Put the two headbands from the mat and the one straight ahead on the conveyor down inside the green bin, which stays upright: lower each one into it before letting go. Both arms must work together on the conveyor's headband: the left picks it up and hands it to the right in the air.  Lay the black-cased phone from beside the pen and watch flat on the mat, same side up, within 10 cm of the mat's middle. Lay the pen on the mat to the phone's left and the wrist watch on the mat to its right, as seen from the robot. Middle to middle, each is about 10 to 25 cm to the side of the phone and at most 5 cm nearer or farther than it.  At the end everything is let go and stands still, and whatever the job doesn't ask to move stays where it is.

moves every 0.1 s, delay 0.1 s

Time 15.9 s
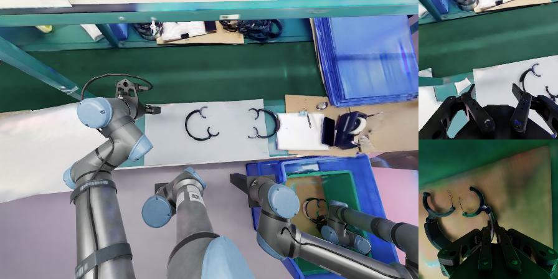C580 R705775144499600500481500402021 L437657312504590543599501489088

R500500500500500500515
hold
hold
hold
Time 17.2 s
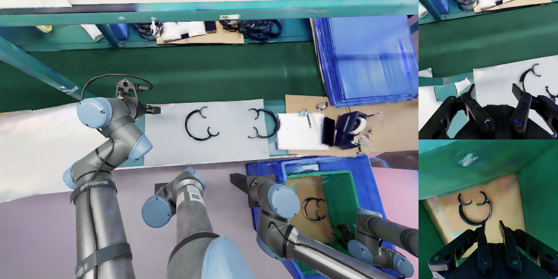C580 R705730144501600500485500401036 L437657312504590543599501489088

R498418509499494498528
R495422522499493498527
R492425530500493498515
R488435548500493498500
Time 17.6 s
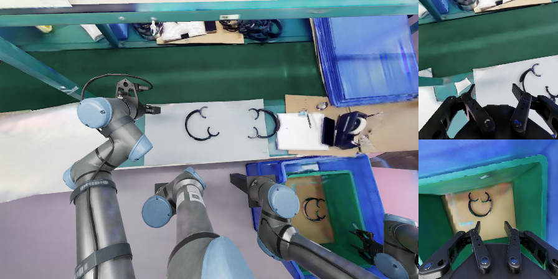C580 R703705149503600499491500400062 L437657312504590543599501489088

R486444557500493498500
R482461570500492498500
R481471573500492497500
R479485577500491497500
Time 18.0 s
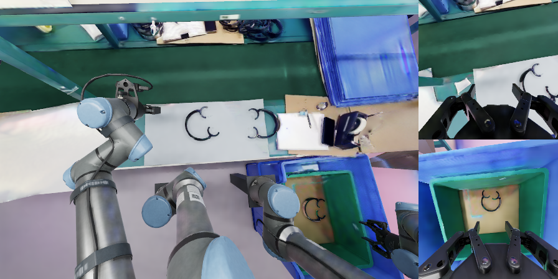C580 R698686170505600500500500400064 L437657312504590543599501489088

R479490578500491497500
R479496580500491498500
R479496580500491498500
R479497580500491497500
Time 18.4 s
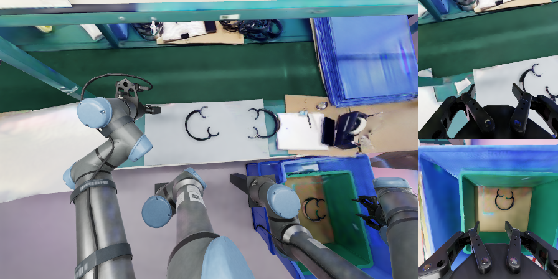C580 R690683198508600501511500401064 L437657312504590543599501489088

R479497579501491497500
R479497579501491497500
R479497579501491498500
R478496580500491498500
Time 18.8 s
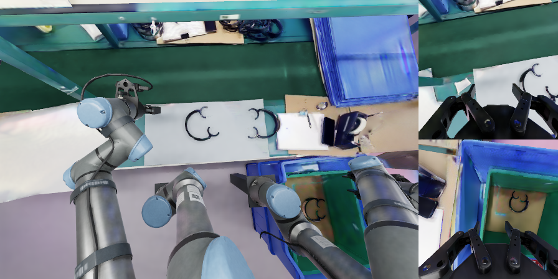C580 R683682226511599503523500403064 L437657312504590543599501489088

R478496580501492498500
R478495579501492497500
R479495579501492497500
R481495580501491497500
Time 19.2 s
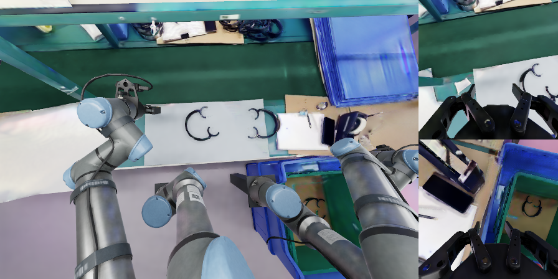C580 R674680258514599505534500406064 L437657312504590543599501489088

R483496581501492498500
R488497581501492498500
R493497582500493498500
R501499582500493498500
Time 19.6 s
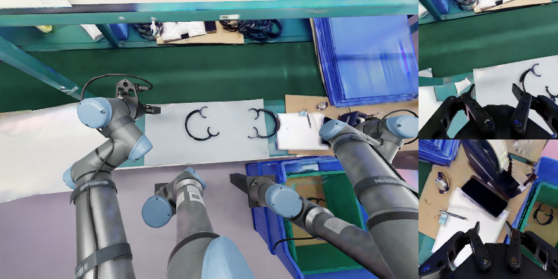C580 R670679284516599507542500409064 L437657312504590543599501489088

R506500582501494499500
R512502576501494499500
R514502570501495499500
R515502558500496499500
